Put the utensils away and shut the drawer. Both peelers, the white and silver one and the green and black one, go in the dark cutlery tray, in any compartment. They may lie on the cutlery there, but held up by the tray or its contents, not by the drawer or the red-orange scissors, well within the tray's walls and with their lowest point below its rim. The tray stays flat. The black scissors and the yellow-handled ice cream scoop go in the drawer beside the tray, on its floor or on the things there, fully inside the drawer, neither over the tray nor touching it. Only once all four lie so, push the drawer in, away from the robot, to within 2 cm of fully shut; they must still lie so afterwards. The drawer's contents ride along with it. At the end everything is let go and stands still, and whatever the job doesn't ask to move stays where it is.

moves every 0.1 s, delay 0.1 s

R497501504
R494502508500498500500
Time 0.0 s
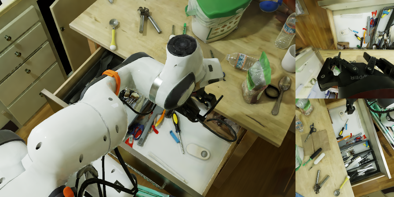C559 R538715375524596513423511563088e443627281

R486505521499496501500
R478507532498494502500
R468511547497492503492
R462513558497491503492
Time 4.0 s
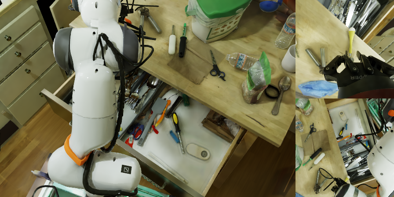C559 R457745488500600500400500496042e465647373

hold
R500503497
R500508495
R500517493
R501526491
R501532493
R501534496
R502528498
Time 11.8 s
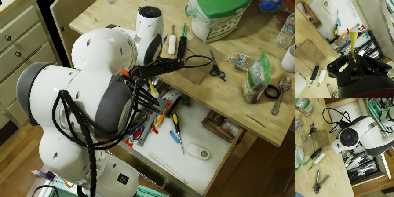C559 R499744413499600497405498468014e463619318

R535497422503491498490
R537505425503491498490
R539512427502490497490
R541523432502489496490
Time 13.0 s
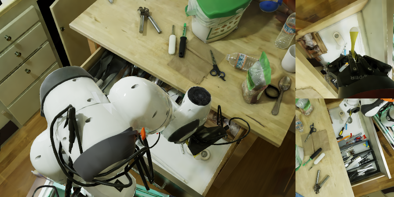C559 R534769360499600503417500445014e471620311

R515567474497491498490
R507563481496491498490
R502558487496492499490
R501549492497493499490
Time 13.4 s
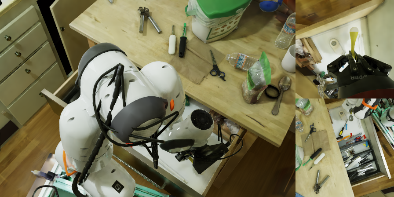C559 R537787351499600502421501439014e485625329

R502541496499496499490
R504534500
R505530502
R506525504
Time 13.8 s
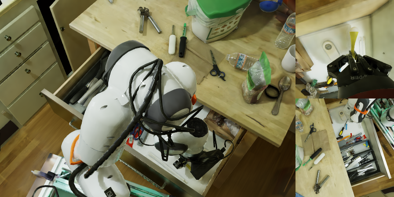C559 R536800348500600499423499436014e499633337

R505520505
R504513506
R504508506
R504503506
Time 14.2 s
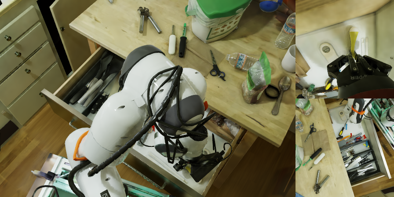C559 R536805348499600499423499436014e506637338

R504501506
R503500505
R503500505
R502500503
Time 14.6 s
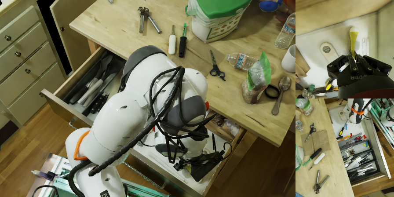C559 R537805349500600500423499436014e506638338

R501500502
hold
hold
hold
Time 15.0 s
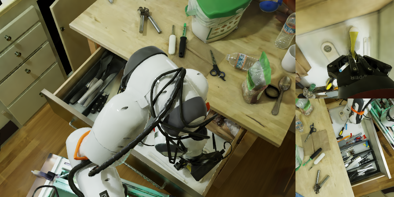C559 R537805350500600500424500436014e507638337

hold
R500500500500500500515
R500500500500500500515
R500500500500500500515
R500500500500500501507
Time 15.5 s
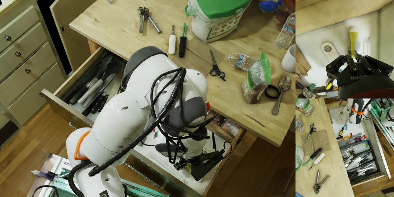C559 R537805350500600500424500436025e507638337

hold
hold
hold
hold
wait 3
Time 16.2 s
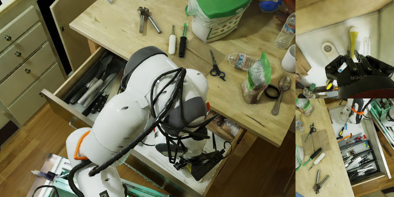C559 R537805350500600500424500436029e507638337

R500494499
R500489499
R500472500
R500455502
